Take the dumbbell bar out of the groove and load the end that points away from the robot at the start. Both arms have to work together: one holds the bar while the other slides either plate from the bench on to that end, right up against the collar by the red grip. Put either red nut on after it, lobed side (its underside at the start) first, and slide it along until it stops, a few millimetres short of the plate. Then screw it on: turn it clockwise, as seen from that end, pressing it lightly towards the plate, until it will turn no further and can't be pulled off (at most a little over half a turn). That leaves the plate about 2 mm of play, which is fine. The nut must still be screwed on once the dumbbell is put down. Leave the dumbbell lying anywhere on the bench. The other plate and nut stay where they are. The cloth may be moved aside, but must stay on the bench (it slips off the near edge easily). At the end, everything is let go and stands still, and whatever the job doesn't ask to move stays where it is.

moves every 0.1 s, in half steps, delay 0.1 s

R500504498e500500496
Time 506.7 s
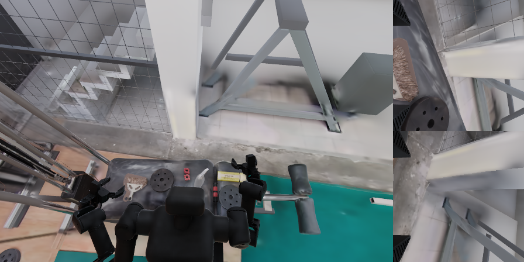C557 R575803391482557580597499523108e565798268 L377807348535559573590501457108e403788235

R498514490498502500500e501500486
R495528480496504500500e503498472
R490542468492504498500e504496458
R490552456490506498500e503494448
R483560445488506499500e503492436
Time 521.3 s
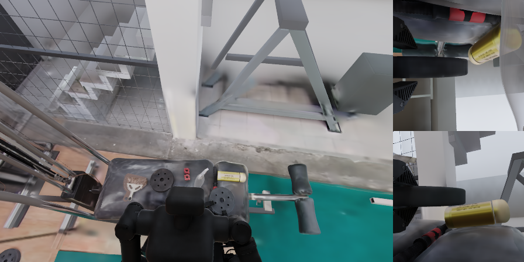C557 R545835307489496599490599502027e568758206 L533833320596510526511401498043e427795238

Re512498503 L512498499500502498460
L502502496500502500462
R496500498 L502504498500500502474
R496500498 L502504498500500502474
L502504498500500502474e492502502
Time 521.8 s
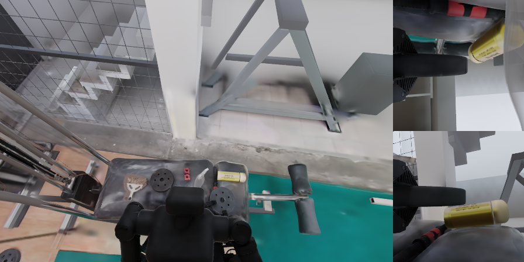C557 R545835307489496599490599503027e569758206 L534833320596509526510401498027e426796240

R498500498498500500524 L502504498
R498500498500498500524 L500504498
R498500498500498500521 L500502498
R500504498498500500507 L500494500e481504511
R500506498 L500492502e481504511
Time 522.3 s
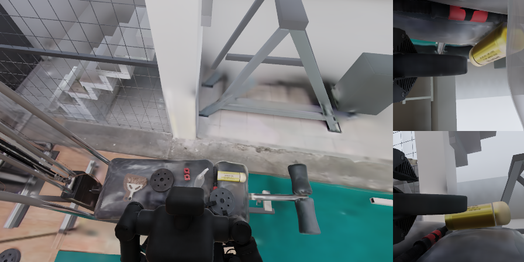C557 R545834307488495599490599503051e569758206 L534835319596511526512401499027e424796241

R502506498 L502490502
R504506498 L502490502
R504506498 L502490502
R504506498 L502490502
R504506498 L502492502
R502504498 L502492502
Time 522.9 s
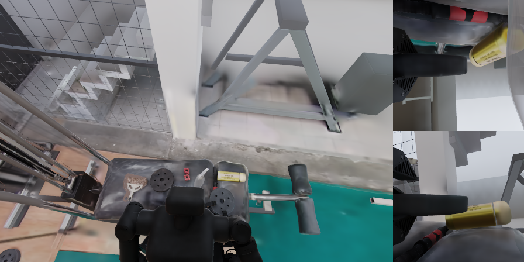C557 R545834307488496599489599503051e569758206 L534835319596511526512401498027e423796241

R502504498 L500492504
R502504498 L500494504
R502504498 L500494502
L500496502
hold
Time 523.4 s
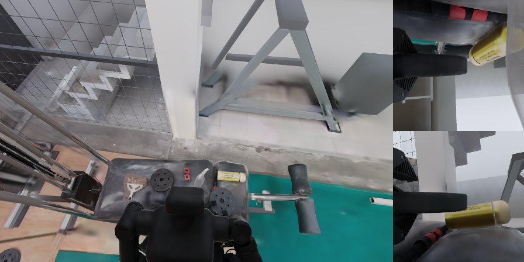C557 R545834307488496599490599503051e569757206 L534834319596510526511401498027e421796242

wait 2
R509502484 L490498500
R516502469 L478496501
R522504461500498494500 L464492502e450498510
R526504459499498486500 L456490500500500498490e437496513
R533506470498498468500 L443480491
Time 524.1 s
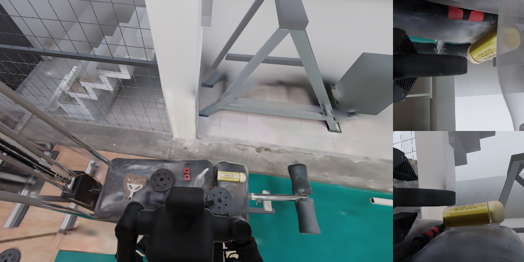C557 R549835300488497599494600502051e570755205 L527832320596509526510401498027e414795241

R537506480500496452500 L433466483500502496490
R542504496499496438500 L413454482500502494490
R546504502498494428500 L401450481500502494490e415454478
R535498520496494428500 L397444479500502496490
R526500533493494430500 L399442479500502496490
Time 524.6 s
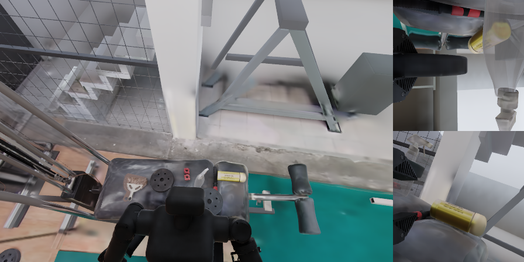C557 R560837299484508598550587501051e569753203 L506820314597504524504400499027e396786239

R509490558489494436500 L403438487500502494490
R498488574485494439500 L408436495500500496490
R483478595481492443500 L414432508502498496490
R475478605477494447500 L421428516502498496490
R465478608474490453500 L427422530502498496490
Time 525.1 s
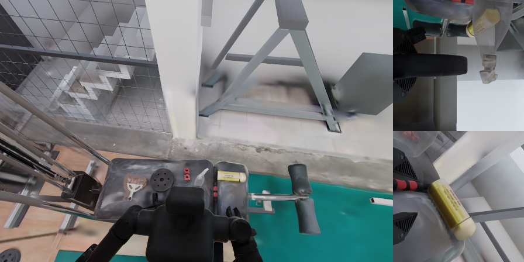C557 R559836318491535593589546492051e573753206 L484801314597497524497400500027e379772236

R463484606470488459500 L432418537504496496490e466458502
R459486600464484470500 L442418547504494496490e476470505
R457490594459482478500 L451420555504494498490
R452496586453480488493 L463424564506492500490
R452500586450480494493 L473428569506490500490
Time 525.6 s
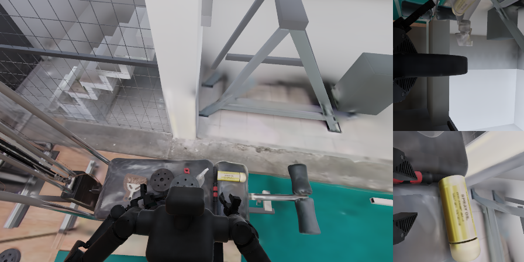C557 R550841337493572569598519490049e586762222 L471779327595491530491400498027e371765239

R460502582452480496491 L488434579506488500490
R477490569474486497494e509586640 L498462548506494502490
R475498569468486500500e496570654 L502462550504492502490
R470524548456488504500 L514452575502488502490
R477526557460488506500 L519434601508482498490
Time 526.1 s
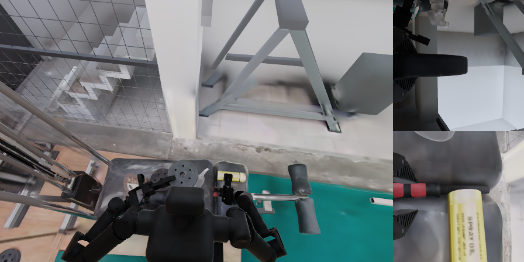C557 R541845348486593533598517494040e591782256 L471766345591489540490401496027e369768249

R486530539468492506500 L529438597508484500490
R493534524476494503500 L533438596506484500490
R497520512488496501500 L531436599508484502490
R498504506 L531434597510484502490
Re512490505 L529432601510482500490
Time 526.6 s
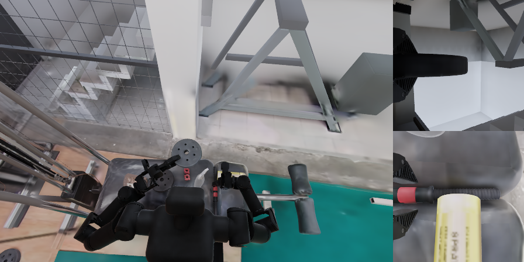C557 R539851353482597515598519495040e590785278 L479751373583487554490401492027e374781272

Re514488505 L525432605510482500490
L523436599508482502490
R496498500 L521438591508482502490
L514448573508486502490
L507456558508488502490
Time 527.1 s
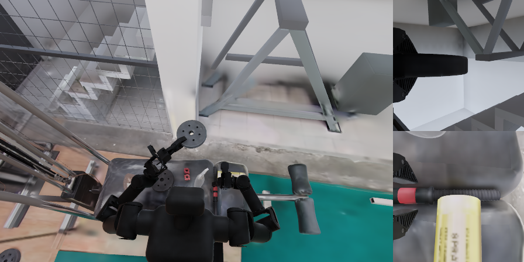C557 R539851353482597515598519495040e591784278 L486740392576485563490401489027e385790291

L498474534506492502490
Re510492503 L491486518506494502490
Re508492504 L489492511504496502490
L487490511504496502490
L486488509504496502490
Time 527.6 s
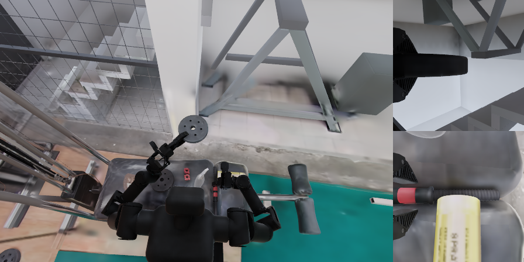C557 R539851353482597515598518496040e592783279 L487738395575485564490401488027e389791296

L487488511506494502490
L488492509504496502490
L494496504
L496496502
hold
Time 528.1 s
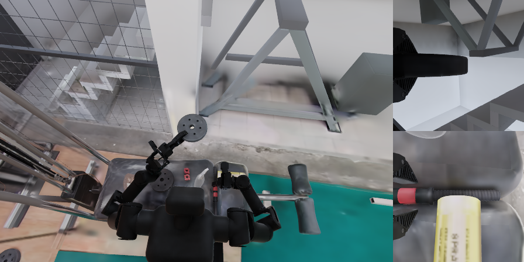C557 R539851353482597515598519496040e592783279 L486737396574484565491401486027e389791297

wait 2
R498512502498500502500
R496524504496498504500
R496532504494498502500
R494534504494498502500
R494530504494498504500
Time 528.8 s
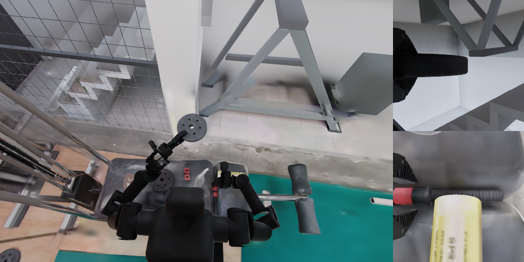C557 R538857354479597512598521496040e591784281 L486737396574484565491401486027e389791297

R496526502
R498518504498500500495
R496514500498500500495
R500510500498500500494
R498510498
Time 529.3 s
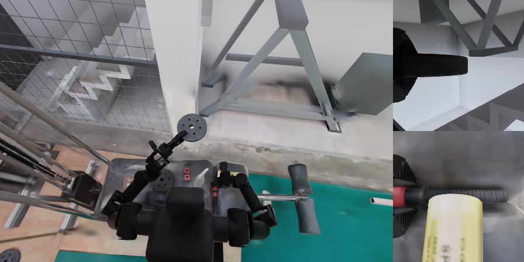C557 R537861355478597510597523496036e589785283 L486737396574484565491401486027e389791297

R500506500500500500465
R500504498500500500466
R498504496500500500471
R498504496500500500471
R498504496498500500471
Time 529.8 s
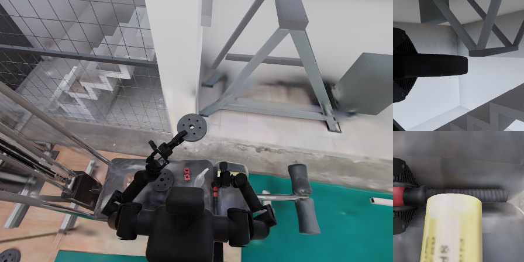C557 R537861355478597510597522496030e589785283 L486737396574484565491401486027e389791297

R500504496
R500504496
R498504496
R498504496
R500504496
R500504496
R498504496
R498504496
R500504496
R500504496
R496490496500500502490
R494476496500500504490
R490464500502500508490
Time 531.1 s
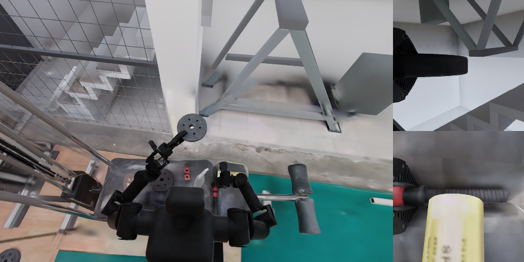C557 R536860354477597509597524496030e589785282 L486737396574484565491401486027e389791297

R490460506504500510490
R484464507507502514490
R476468505507502518490
R480480503507502516490
R484488505507502512490
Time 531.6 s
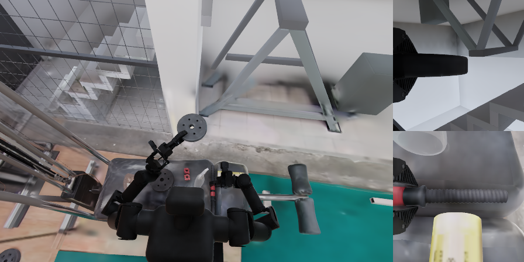C557 R531852354464592514593536497030e591784280 L486737396574484565491401486027e389791297

R490500504504502506490
R492508504
R498506504
hold
hold
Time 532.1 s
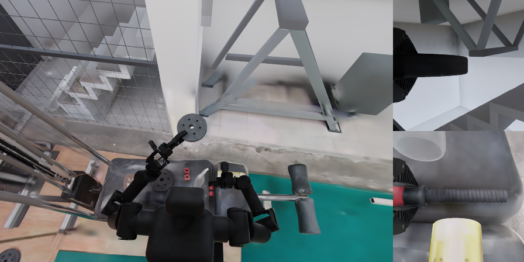C557 R529853355462591516592539497030e590785278 L486737396574484565491401486027e389791297

hold
R496508502502502500508
R492516504
R500500500
R500500500
R504498504
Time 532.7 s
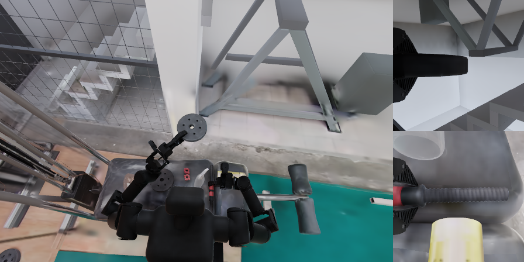C557 R529854355462591516592539497030e590785277 L486737396574484565491401486027e389791297

R504500506
R502498504
R502498504
R500502504502500498500
R498504506504500498500
R494504504506500500500
